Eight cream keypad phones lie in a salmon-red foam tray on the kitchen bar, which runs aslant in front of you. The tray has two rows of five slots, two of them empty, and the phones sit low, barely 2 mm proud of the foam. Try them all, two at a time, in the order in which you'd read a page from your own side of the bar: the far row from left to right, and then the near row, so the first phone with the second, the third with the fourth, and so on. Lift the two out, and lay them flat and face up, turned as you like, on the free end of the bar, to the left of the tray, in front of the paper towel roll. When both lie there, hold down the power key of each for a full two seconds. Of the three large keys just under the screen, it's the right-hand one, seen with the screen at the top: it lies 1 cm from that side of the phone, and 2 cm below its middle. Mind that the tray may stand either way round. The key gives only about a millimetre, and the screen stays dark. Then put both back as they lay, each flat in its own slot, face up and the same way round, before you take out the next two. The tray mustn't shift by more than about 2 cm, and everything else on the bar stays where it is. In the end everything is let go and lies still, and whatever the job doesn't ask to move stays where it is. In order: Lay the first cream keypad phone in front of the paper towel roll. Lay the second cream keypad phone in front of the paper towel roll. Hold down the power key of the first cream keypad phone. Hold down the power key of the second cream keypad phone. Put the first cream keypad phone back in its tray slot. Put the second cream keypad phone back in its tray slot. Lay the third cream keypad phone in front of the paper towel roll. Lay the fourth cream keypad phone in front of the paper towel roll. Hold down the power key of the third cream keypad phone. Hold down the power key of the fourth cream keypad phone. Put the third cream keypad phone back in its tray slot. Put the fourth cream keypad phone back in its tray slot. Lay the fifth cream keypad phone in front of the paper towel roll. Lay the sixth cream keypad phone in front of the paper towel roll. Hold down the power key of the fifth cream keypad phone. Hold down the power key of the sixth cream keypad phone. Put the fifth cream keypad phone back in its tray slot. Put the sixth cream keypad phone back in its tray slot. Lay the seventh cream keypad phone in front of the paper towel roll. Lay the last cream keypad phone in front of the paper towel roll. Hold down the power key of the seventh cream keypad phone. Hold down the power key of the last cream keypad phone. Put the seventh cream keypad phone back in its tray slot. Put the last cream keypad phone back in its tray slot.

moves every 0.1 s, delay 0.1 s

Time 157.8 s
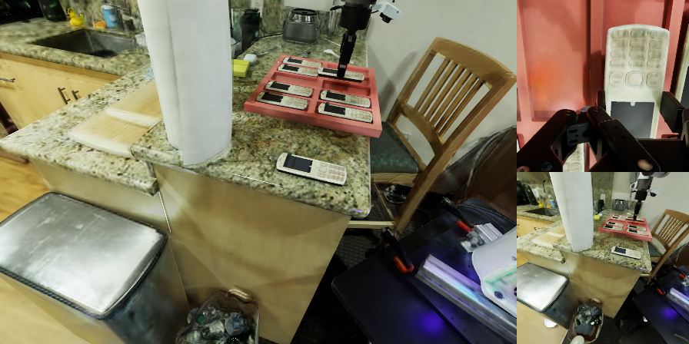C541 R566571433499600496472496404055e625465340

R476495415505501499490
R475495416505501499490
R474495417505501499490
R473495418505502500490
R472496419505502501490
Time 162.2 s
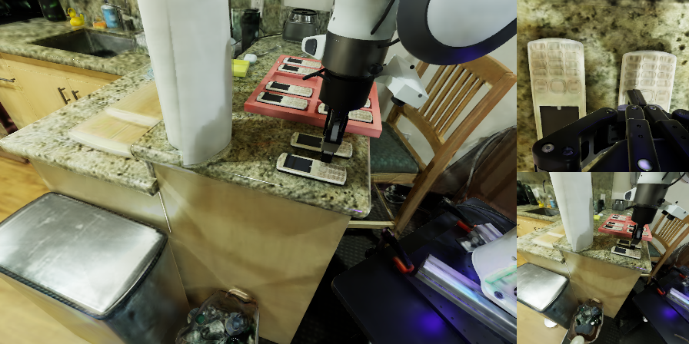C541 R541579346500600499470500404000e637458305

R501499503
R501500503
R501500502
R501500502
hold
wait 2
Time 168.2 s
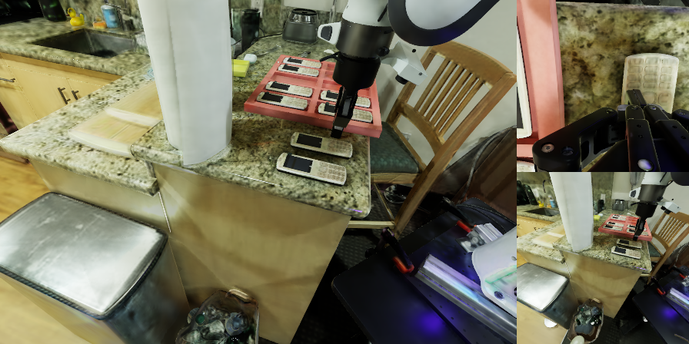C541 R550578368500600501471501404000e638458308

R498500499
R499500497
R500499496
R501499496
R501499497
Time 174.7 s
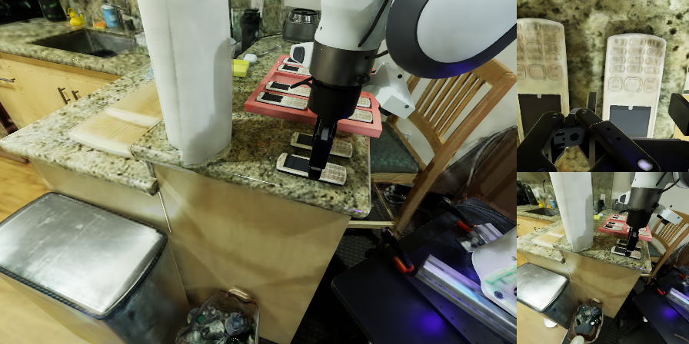C541 R536582343500600500471500404075e633458308

R494505503500502500508
R495501503
R495498503
R495497503
R495497504
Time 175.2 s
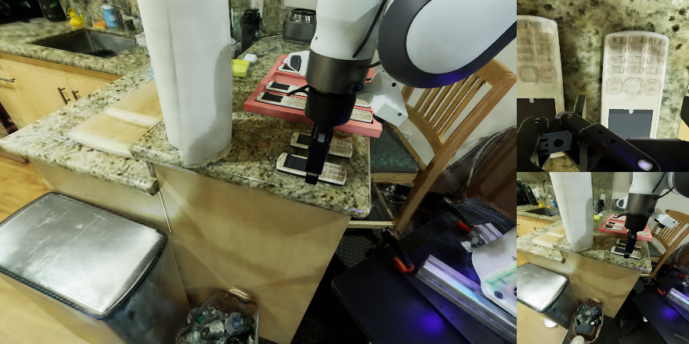C541 R535584343500600499470499405087e631458310

R496498503
R497499503
R499500502
hold
hold
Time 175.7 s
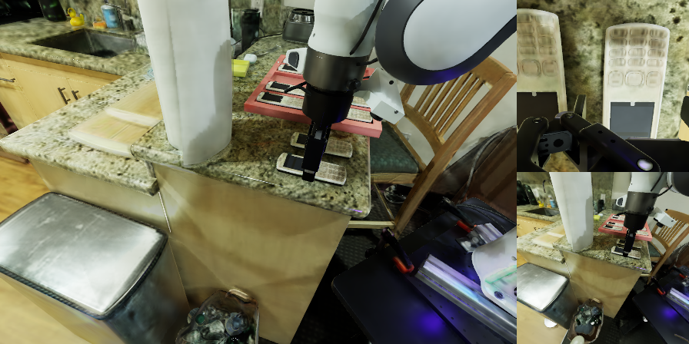C541 R534584344499600499469499405087e631458310

hold
hold
hold
hold
R501500500500500499460
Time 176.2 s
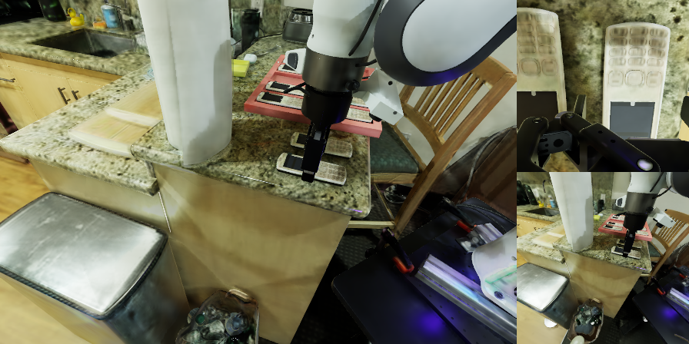C541 R534584344500600500469500405087e630459310

R501500500500500499460
R501501500500500499460
R501502500500500499460
R501502500500500500460
R501502499500500500460
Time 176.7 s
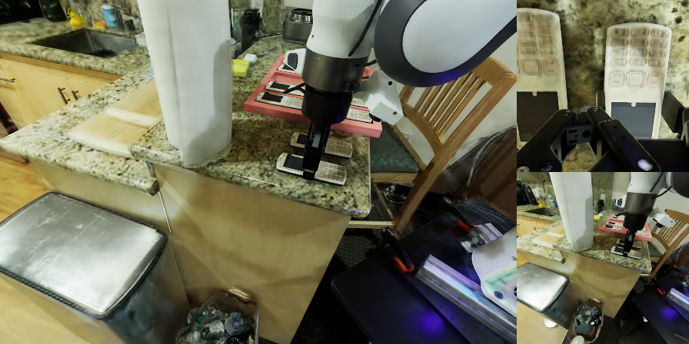C541 R534584344500600500469500405055e630459310

R500492499500500500460
R500481499500500500460
R504465508
R509452518
R521456542
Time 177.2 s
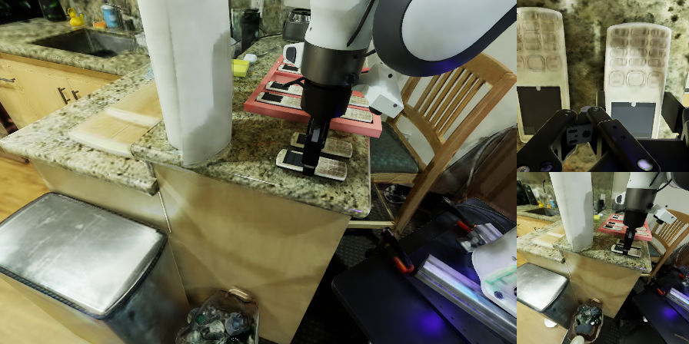C541 R533580345501600500469500405055e631458310

R531466562
R539480575
R542491581
R541496581499497500490
R538498579499496500490
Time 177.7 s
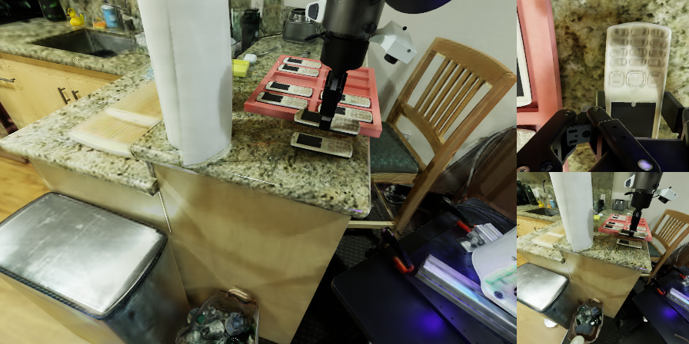C541 R545570370501600501467501406055e636458310

R535499578498496500490
R532499579498496501490
R532500581498496501490
R532500582498496500490
R531501582498496500490
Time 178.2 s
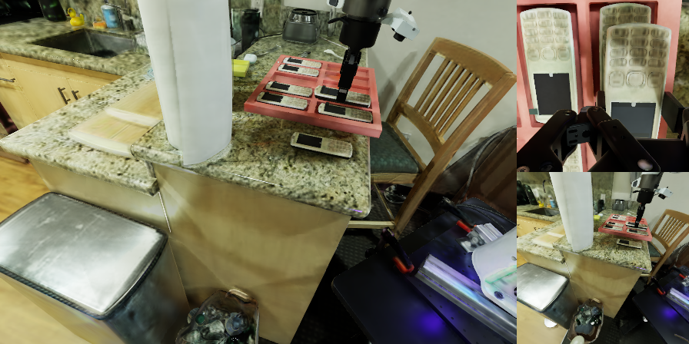C541 R562570404500600501467501406055e633459320

R529501581499496500490
R525503574499496500490
R522505568499496500490
R515511552498496500490
R510515539499496500490
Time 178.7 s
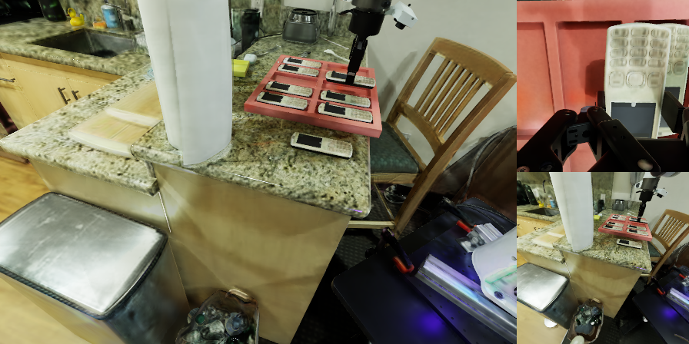C541 R573571431501600501468501405055e629462333

R503517523499496500490
R499515512499496501490
R497510507500496501490
R497506505501496502490
R497502505502497502490
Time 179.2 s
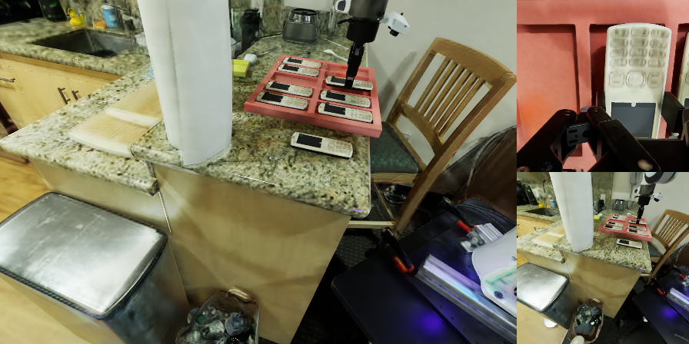C541 R575577435502600498468499405055e626464340

R497500505502497502490
R497499505502497502490
R497498504502497502490
R497499504502497502490
R497499504502497502490
R498499503501498502490
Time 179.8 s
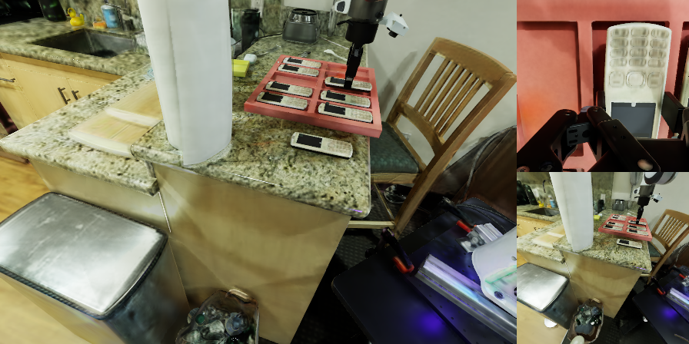C541 R575578436502600499469500405055e626464341

hold
hold
R498500498
R498500497
R498500498
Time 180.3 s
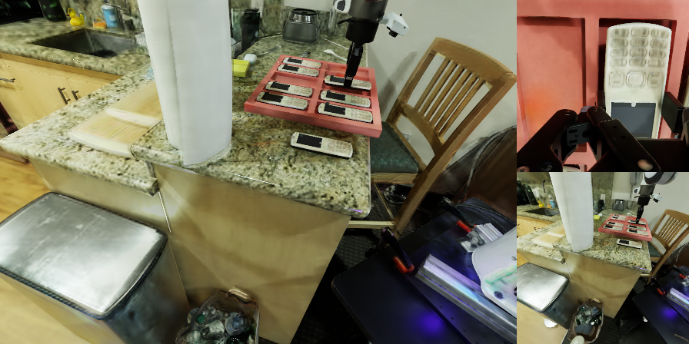C541 R574577437501600500471500404055e626464341

R500500498
hold
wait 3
R500503499
R501507499
R501509499
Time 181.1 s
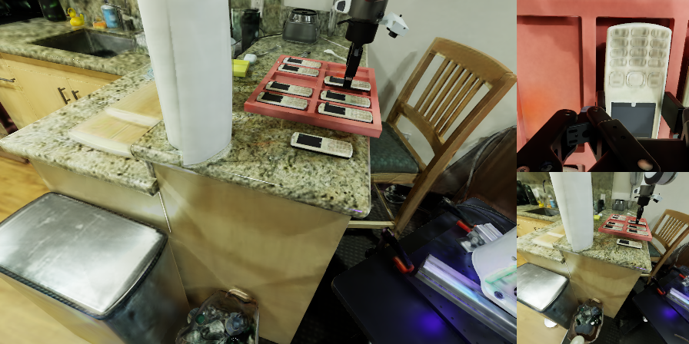C541 R574578437500600500471500404055e626464341

R500510499
R500509500
R499509501
R499506502
R499505502
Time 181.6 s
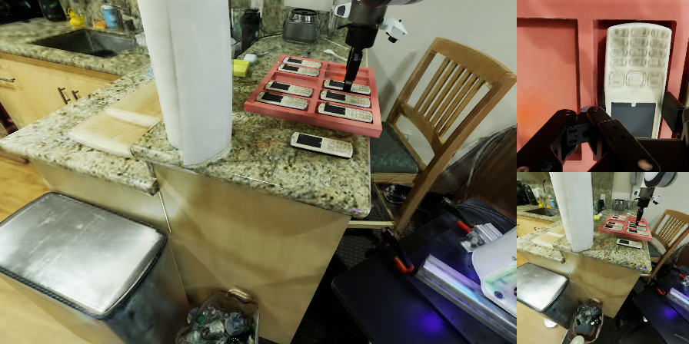C541 R575580436500600500471500404055e625465341

R499505502
R499505502
R499505502
R499505502
R499505502
R499505502
R500502500500500500514
R501500499500500500512
R501491499500500500533
R501482499500500500527
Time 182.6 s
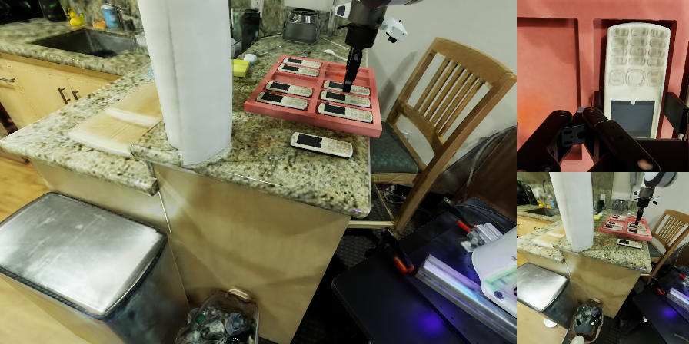C541 R575580436500600500471500404065e626464340

R492477480500500500518
R484473461500500499509
R475477435
R470482416
R469486405
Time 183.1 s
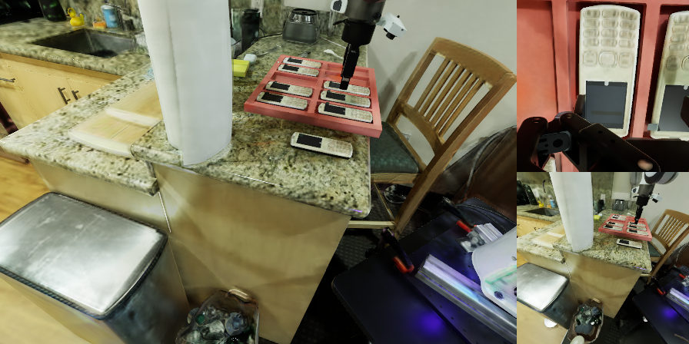C541 R568577428499600501473500404088e626463336

R472489403
R474490404500503499500
R475491407501503499500
R475491411501503499500
R475492414502503499500
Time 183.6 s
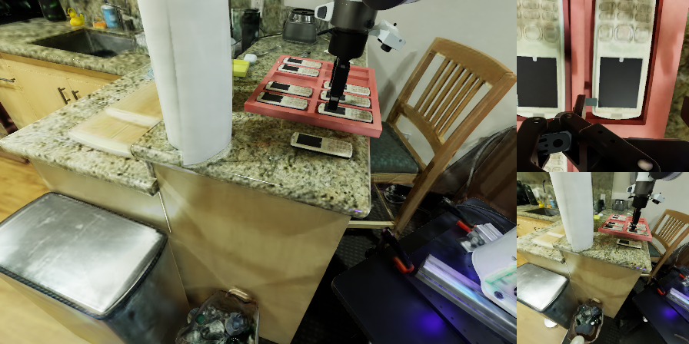C541 R553575394500600498473498404088e630459321

R478497424502503500500
R481503432502503500500
R489512452502504500500
R495518468502504499500
R501518484502504499500
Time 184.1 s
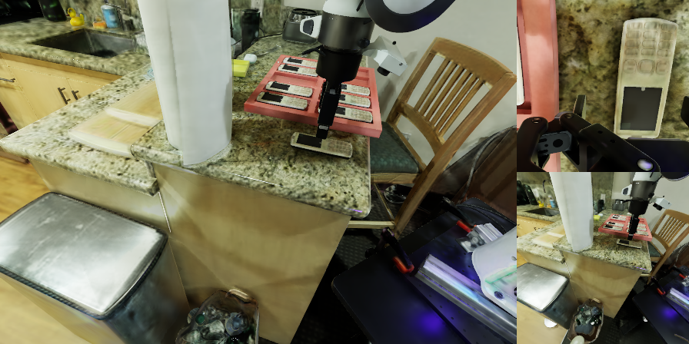C541 R542578367499600499474499404088e633458313

R503517493501503499500
R503513498
R502509499
R501505499
R501501499
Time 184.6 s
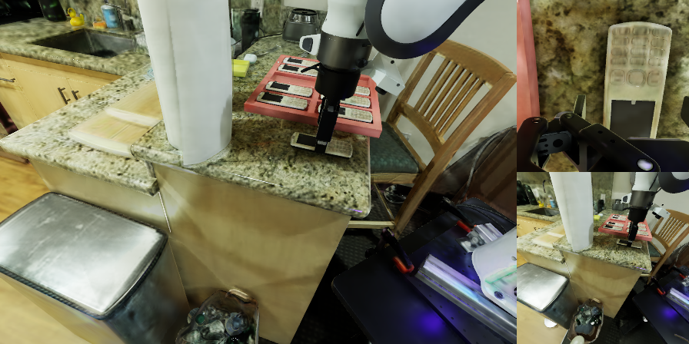C541 R542583365499600499473499404088e632458314

hold
R502499499
R502499499
R502499499
R502499500
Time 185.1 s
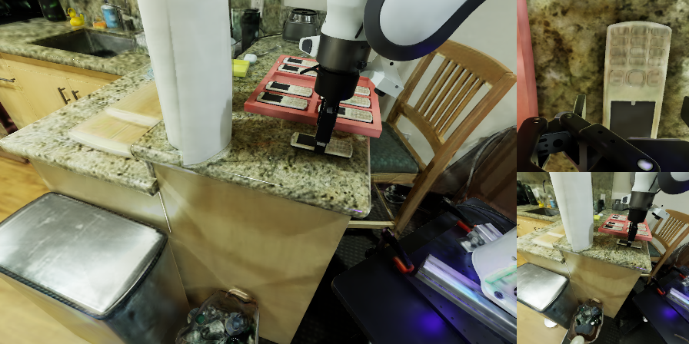C541 R542584364499600499471499404088e631458314

R503499501
R503499502
R503498502
R502498501
R502498500
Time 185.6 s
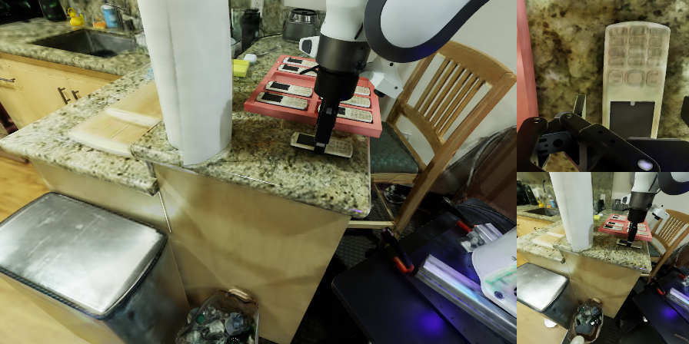C541 R542584364500600500471500404088e631458314

R502498500
R501498499
R501498499
R501498499
hold
hold
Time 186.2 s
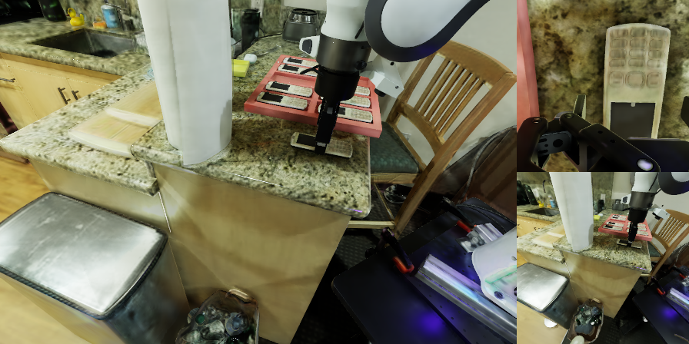C541 R543584364500600500471500404088e631458314

hold
hold
hold
R500501500500500500460
R500502500500500500460
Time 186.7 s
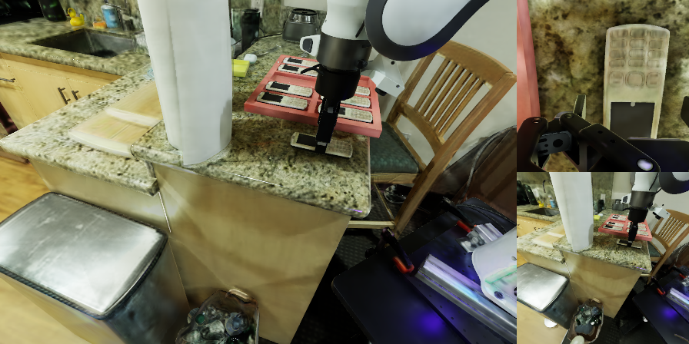C541 R543583364500600500471500404087e632458313

R500503500500500500460
R500503500500500500460
R500504500500500500460
R499504500500500500460
R499493500500500500460
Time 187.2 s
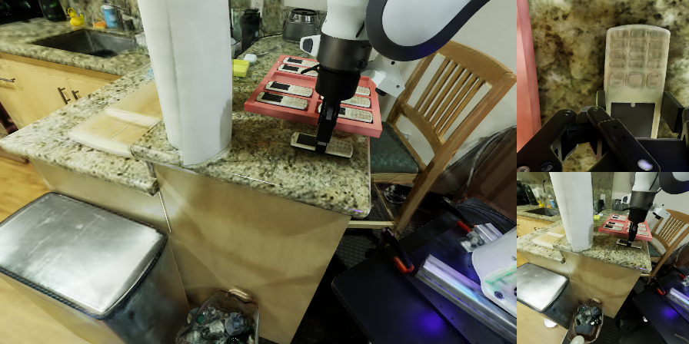C541 R543583364500600500471500404055e632458313

R499482500500500500460
R503466511
R506452522
R516458547
R524470568
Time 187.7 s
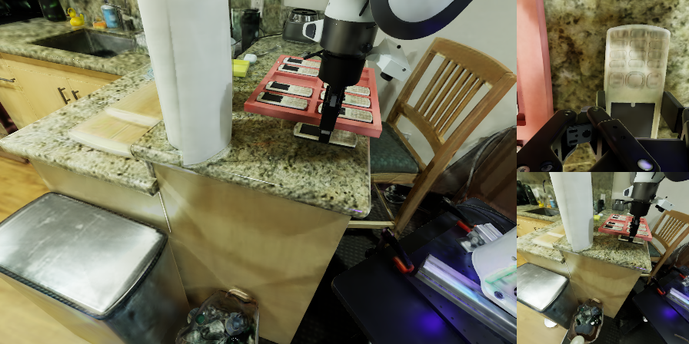C541 R544576367501600501470501405055e634458312

R531485583
R532496590
R530502591498497500490
R526505591498497500490
R524506591498497500490
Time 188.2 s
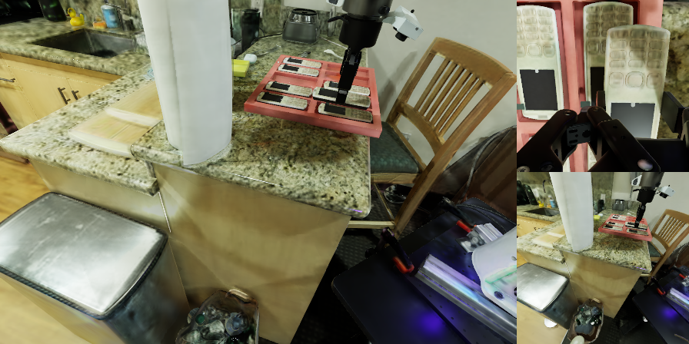C541 R558568397500600502468502405055e635458316

R524506593498497500490
R524506594498497499490
R525506595498497499490
R525507596498496499490
R525507597498496499490
